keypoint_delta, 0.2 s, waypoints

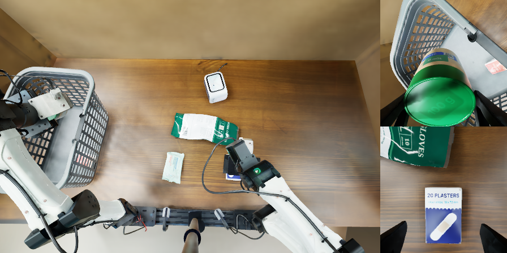R 177 804 146, 3 94 34, 100 0 -8, 89. L -421 524 243, -20 85 49, 43 52 -73, 67. Camera 898, -1 94 35, 100 1 0

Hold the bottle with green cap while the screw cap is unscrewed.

R493500498488492511498496522 L539480492488473549536510492
